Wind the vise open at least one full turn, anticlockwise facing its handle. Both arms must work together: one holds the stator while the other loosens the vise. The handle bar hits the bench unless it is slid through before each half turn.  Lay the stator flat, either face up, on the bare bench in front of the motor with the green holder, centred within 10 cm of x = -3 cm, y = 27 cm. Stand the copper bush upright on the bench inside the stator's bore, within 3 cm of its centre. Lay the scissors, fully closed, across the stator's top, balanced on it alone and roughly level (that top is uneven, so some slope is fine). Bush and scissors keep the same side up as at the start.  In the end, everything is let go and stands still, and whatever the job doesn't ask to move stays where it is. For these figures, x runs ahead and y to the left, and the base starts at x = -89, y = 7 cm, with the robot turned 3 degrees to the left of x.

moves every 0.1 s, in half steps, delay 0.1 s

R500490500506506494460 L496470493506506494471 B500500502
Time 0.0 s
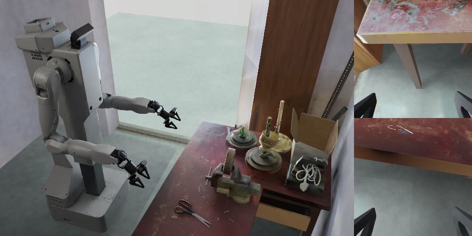C534 R457839577571562468470486406089e317806634 L506832716579558483469515406089e358806755 E500542

R497482499511514488460 L489444487514512485471
R499476503514516485460 L486428483517514482483
R499476511516516484481 L486430490519512481500
R497478509517516486500 L484432488520514483500
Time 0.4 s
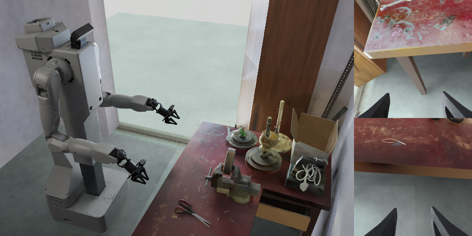C534 R458833577574558466462495408034e319806640 L505820713584551482465526410059e358806760 E500542

R494480506517518486500 L483432487518514484500
R496480506516518484500 L485434480517514482500
R496478508518518484500e502498533 L485436473519514481500
R497484509517516486500e495498518 L484444469518514484500
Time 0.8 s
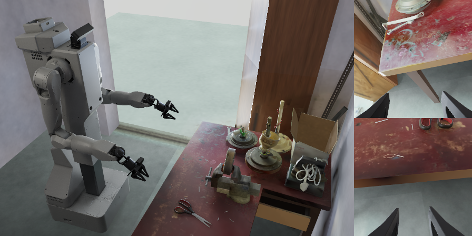C534 R458829577576554463452508412034e321807647 L502808709587544480461539417059e359804767 E500542

R495484504513514487500 L488448462518514484500
R495484504513516487500 L489450453519514481500e518496515
R497484511517516486500 L490450451517512482500e519496507
R500488519517516486500e496498520 L488458443515512482500
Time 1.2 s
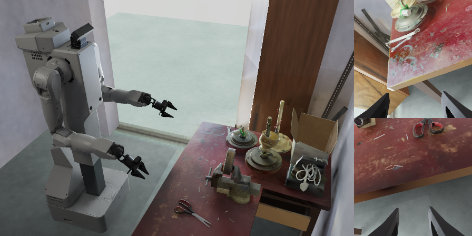C534 R458824577577550460445520419034e322806652 L500798702590537478460554426059e362803772 E500542

R500488515516516484500e489500506 L485464435515514482500
R496488508512514486500 L487466435517514482500
R490492503513516487500 L492466437517512482500
R496492514517516486500e493498517 L494468435515510482500e528500483
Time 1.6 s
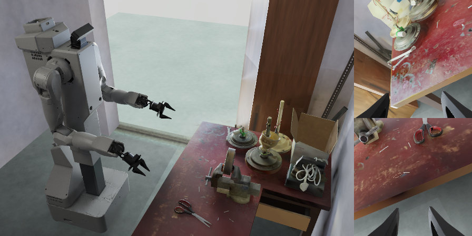C534 R458820578578545456439534428034e322806656 L496790687592529473460567437059e368803771 E500542

R501492523517516486500e487500504 L492472431516512484500e526502475
R497498511508508493500 L494488456508508493500
R491498499506512494500 L490492451508508493500
R494496506511514490500e489500497 L491488440511508488500
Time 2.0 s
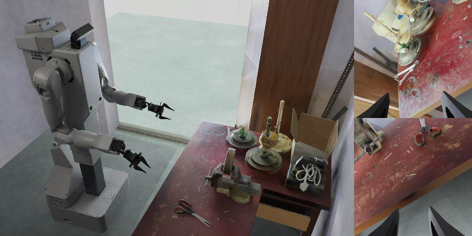C534 R460819582578542454438544435034e321806658 L496786678592524470463574445059e372803768 E500542

R497494518517516486500e486500496 L488484424514512485500e524502471
R499498515508506493500 L496484455509508489500e508504474
R495498504508510493500 L497486457507506489500
R496498508513514489500e489500493 L489488440511510488500
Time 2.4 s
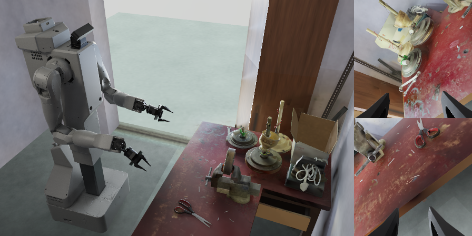C534 R460817584577539450437553444034e320806657 L495782667593518467467582452059e377803763 E500542

R500496519517516486500e487500492 L486488423515512487500
R499498515506506494500 L494486454510508491500e509502470
R492500502508510493500 L499482456510506491500e504504465
R495498510513516489500e489500493 L492486444511508488500
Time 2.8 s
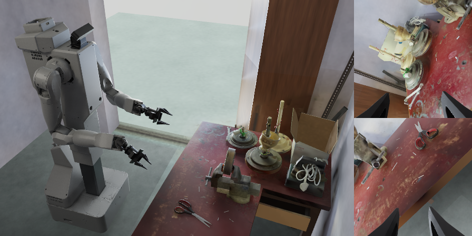C534 R460815586576537447437562453034e319806656 L494778657592513464473588461059e381802759 E500542

R499498521517518486500e490500489 L477496415513514489500
R500498515508506491500 L490490449508510491500
R494500500506510494500 L499480458507506489500e509500468
R496500508511514490500e496500495 L497482444512508486500e509500462
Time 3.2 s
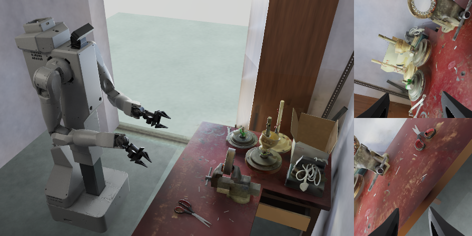C534 R461814589575535444439570463034e318806655 L491777645590511458474591469059e384802754 E500542

R501498523517516486500e496500493 L486488423515512487500
R502500518510506493500 L483494440508512493500
R497498505508508493500 L493482452507508489500
R498498507511514490500e501500496 L498482448510508486500e516494465
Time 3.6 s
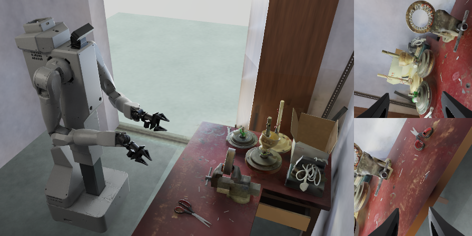C534 R461813592573534441442577472034e318806654 L489775633588508453479595477059e387801747 E500542

R501496516517516486500e503500495 L489484428514510485500e520492458
R504498518510508493500 L487490447508508493500
R501494508508510491500 L484488444508510491500
R501494510511514488500e506500498 L492486442513510487500
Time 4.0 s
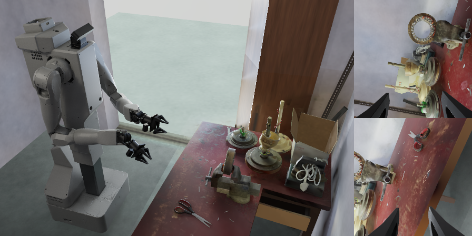C534 R461812594570533437446582483034e318806654 L488772623586505449485598484059e391800741 E500542

R504496520515514487500e506500494 L491486434514510485500e526488462
R504498513510506493500 L495486453509508489500e511492469
R501498502506508494500 L491486459506506492500
R499500504508510493500e503500491 L490498461508506493500
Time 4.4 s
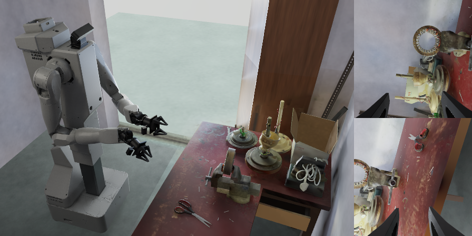C534 R462810597568532434452587492034e319806654 L487768613584501445493599491059e395798736 E500542

R501500510509508495500e503502482 L490502463509506495500
R505498509507504496500 L494494468506506494500
R500498500505504496500 L493492473504506494500
Re501500491 L495498485e515492500
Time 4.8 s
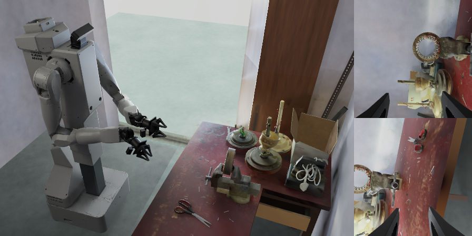C534 R462810598567532432455589497034e319806652 L487767607582501443496600496059e397797733 E500542

R499504503504504499500e500502485 L494504487
Re501500489 L495506491e520492508
Re501500497 L497506497e528488516
R501502502504502499500 L496500493503502495500
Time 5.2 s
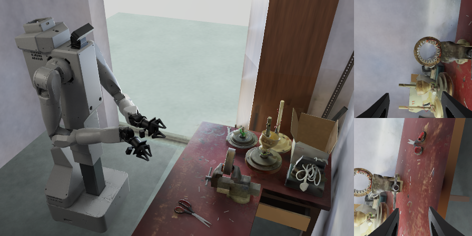C534 R462809598566531431456590499034e319806650 L484766603581501441496600496059e401795732 E500542

R501502504e501500497 L504502501504502494500e521490514
R501502504e501500496 L503504503e524488515
R500500500 L501506497
Re500500494 L499506498e520490510
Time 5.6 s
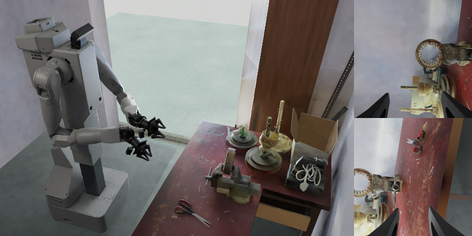C534 R462810598565532431457590501034e319806650 L485766603580500441498600497059e405793734 E500542

Re500500494 L500506500e525488513
R500498500501502497500 L496504495503502497500
Re501500496 L504504501e518490509
Re501500496 L503506501e523488512
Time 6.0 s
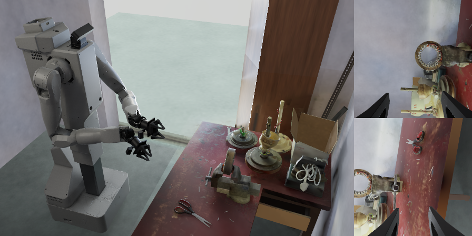C534 R462810598565532431457590502034e319806650 L484765602580500440498600498059e408791735 E500542

R501498504502500499500 L499506496503502497500
L499506498
L503506501
L501508502
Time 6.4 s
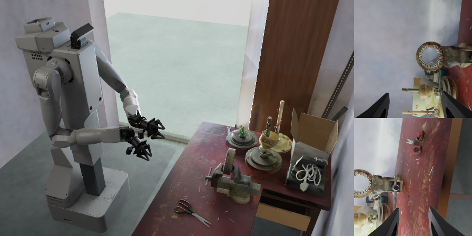C534 R462810599565532431457590502034e320806649 L484765601580500440499600498059e411789735 E500542

L499508503
L499508504
L499508503
L501506502
L501504502
hold
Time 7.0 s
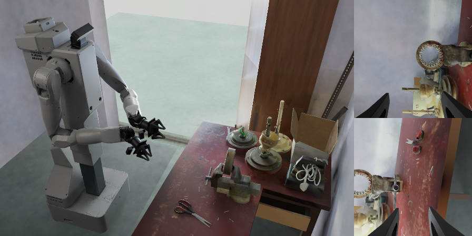C534 R462810599565533431457590502034e320806649 L485766601580500440499600499059e412789736 E500542

B505500500
B510500500
B515500500
B518500500
B520500500
B520500500
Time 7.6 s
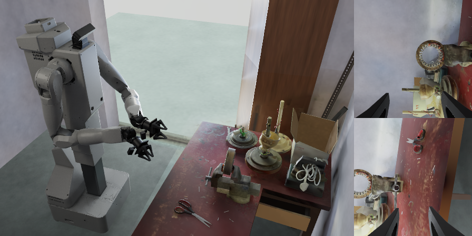C534 R465810598565533431457590503034e322806649 L488766601580500440499600499059e414789735 E500542

B520500500
B520500500
B519500500
B519500500
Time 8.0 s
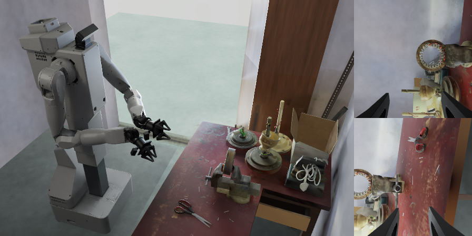C534 R470810596565533431457590503034e328806647 L493766599580500440499600499059e420789733 E500542

B519500501
B520500500
B520500500
B520500500
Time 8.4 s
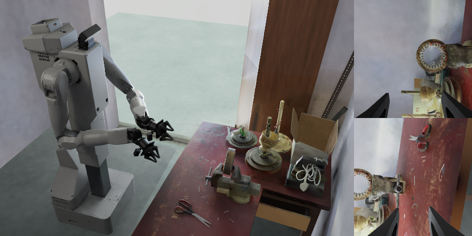C534 R474810595565533431457590502034e332806645 L497766598580500440499600499059e424789732 E500542

B520500500
B520500500
B520500500
B520500500
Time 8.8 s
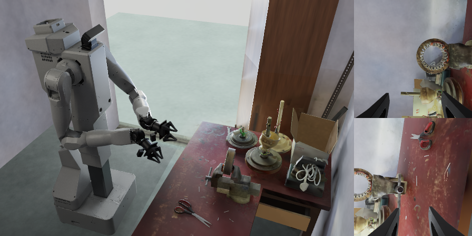C534 R479810593565533431457590502034e337806644 L503766596580500440499600499059e429789730 E500542

B520500500
B520500500
B519500500
B519500500
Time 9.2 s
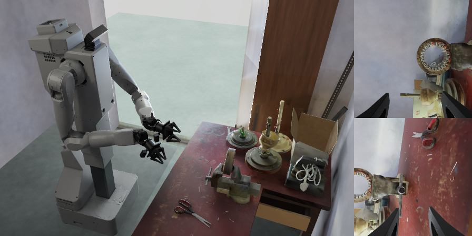C534 R484810592565533431457590502034e341806642 L507766594580500440499600499059e433789729 E500542

B519500500
B520500500
B520500500
B520500500
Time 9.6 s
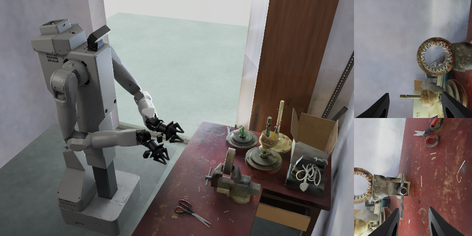C534 R488810590565533431457590502034e346806641 L511766593580500440499600499059e438789727 E500542

B520500500
B520500500
B520500500
B520500500
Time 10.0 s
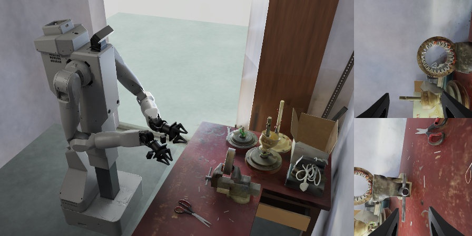C534 R493810589565533431457590502034e351806639 L516766591580500440499600499059e443789726 E500542

B520500500
B519500500
B519500500
B519500500
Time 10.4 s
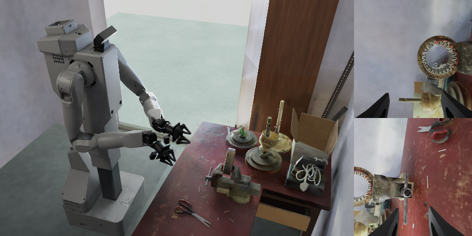C534 R498810587565533431457590503034e355806638 L521766590580500440499600499059e447789724 E500542

B520500500
B520500500
B520500500
B520500500
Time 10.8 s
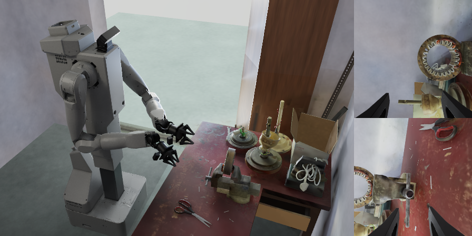C534 R502810586565533431457590503034e360806636 L526766588580500440499600499059e452789723 E500542

B520500500
B520500500
B520500500
B520500500
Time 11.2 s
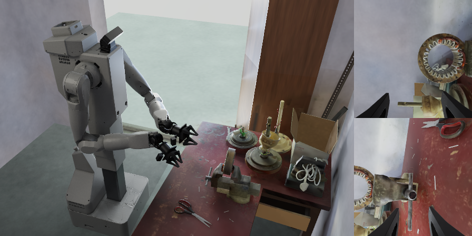C534 R508810584565533431457590503034e365806635 L531766587580500440499600499059e457789721 E500542

B520500500
B519500500
B519500500
B519500500
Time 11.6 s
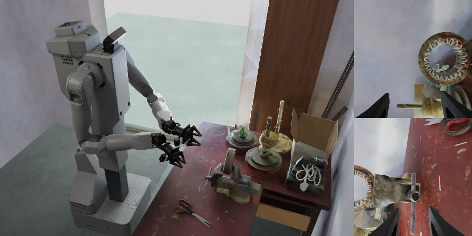C534 R512810582565533431457590503034e370806633 L536766585580500440499600499059e462789720 E500542

B520500500
B520500500
B520500500
B520500500
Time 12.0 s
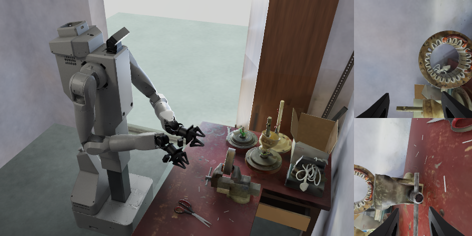C534 R516810581565533431457590503034e374806632 L540766584580500440499600499059e466789718 E500542

B520500500
B520500500
B520500500
B520500500
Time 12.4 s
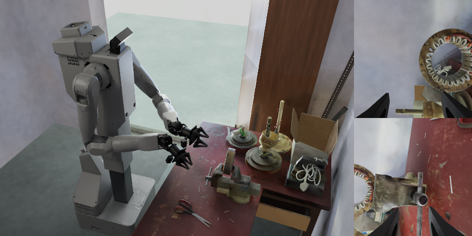C534 R521810580565533431457590503034e379806630 L544766582580500440499600499059e471789717 E500542

B519500500
B519500500
B519500500
B515500500
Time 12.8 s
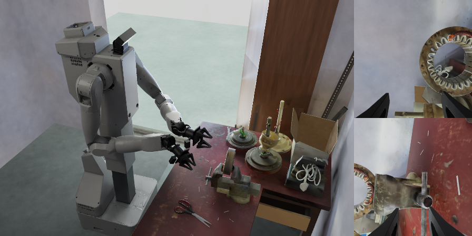C534 R526810578565533431457590503034e384806629 L550766581580500440499600499059e476789715 E500542

B510500501
B505500500
hold
hold
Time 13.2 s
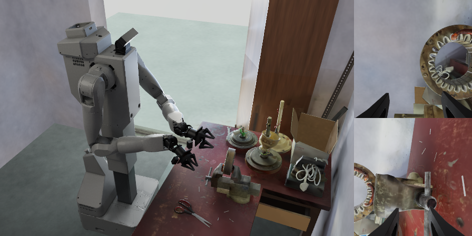C534 R528810577565533431457590502034e386806628 L552766580580500440499600499059e478789714 E500542

hold
R516518484500502500500 L522510484
R530536469 L546518466500502500500
R529532472500502500500 L543520469
R527526466499504498500 L540504462
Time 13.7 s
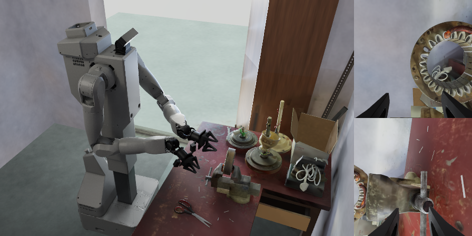C534 R532815575564533431457590503034e389806627 L558771578580501440499600501059e479788712 E500542

R531532467 L545504456498504501500e502488447
R527530472e528500476 L538510462
R524524471500504500500e527498474 L536504467
R526518471 L531502465
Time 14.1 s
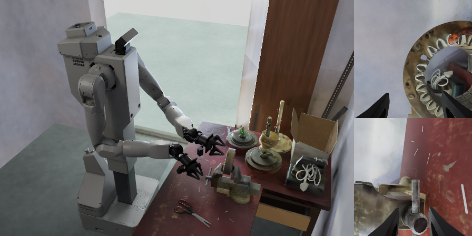C534 R536821569563533430458590505034e395806624 L566772572579501439499600500059e480786704 E500542

R526514475 L528502468
R520510479 L523494474
R516510478 L522494476
R516510478 L520494479
